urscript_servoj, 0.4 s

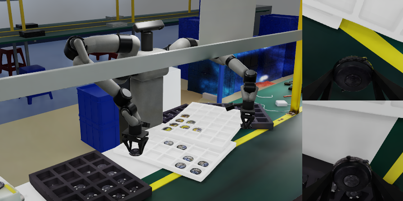R joints -68 98 -100 -134 -23 10 -50, 254 -273 105, -2 2 -100, 93 37 -1, 53. L joints -33 77 -37 -109 -29 -36 -70, 436 310 113, 0 0 -100, -57 82 0, 52. Torso joints 669. Base. Camera 1288 -1142 833, -69 64 -34, 68 73 0
servoj([-1.1803, 1.7037, -1.7374, -2.3398, -0.3970, 0.1711, -0.8771]) # right
rq_move(106) # right
servoj([-0.5732, 1.3494, -0.6543, -1.9054, -0.5020, -0.6213, -1.2138]) # left
rq_move(107) # left
set_torso([0.669])
set_base([0.000, 0.000, 0.0000])

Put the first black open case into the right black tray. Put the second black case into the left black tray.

servoj([-1.1902, 1.8082, -1.6752, -2.1174, -0.5054, -0.2722, -0.8174]) # right
rq_move(125) # right
servoj([-0.5370, 1.5360, -0.6543, -1.7731, -0.3532, -0.5404, -1.0968]) # left
rq_move(126) # left
